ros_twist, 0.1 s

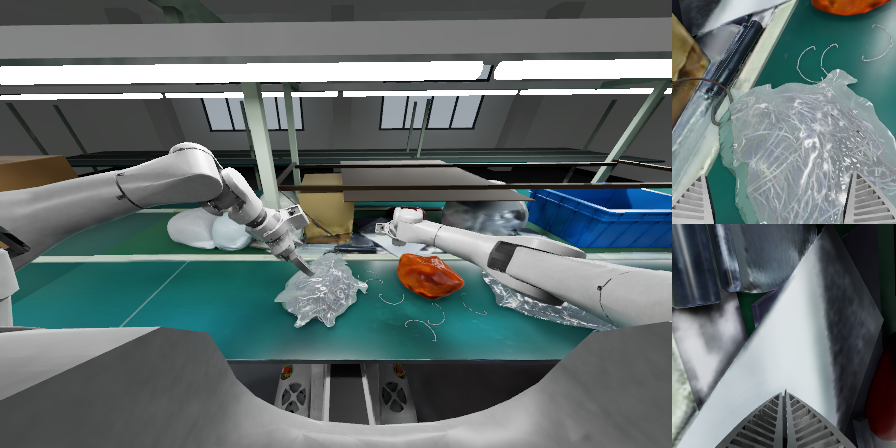R 519 -262 48, 67 -17 -72, 70 -17 69, 0. L 250 130 168, 40 -34 -85, -88 -41 -25, 119. Base. Camera -245 25 580, 87 0 -49, 0 -100 -1

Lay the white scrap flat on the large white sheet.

right_twist: {linear: {x: -0.003, y: 0.002, z: -0.028}, angular: {x: 0.00, y: 0.00, z: 0.00}}
right_gripper: {position: 0.000}
left_twist: {linear: {x: 0.000, y: 0.000, z: 0.000}, angular: {x: 0.00, y: 0.00, z: 0.00}}
left_gripper: {position: 0.119}
cmd_vel: {linear: {x: 0.000, y: 0.000}, angular: {z: 0.00}}
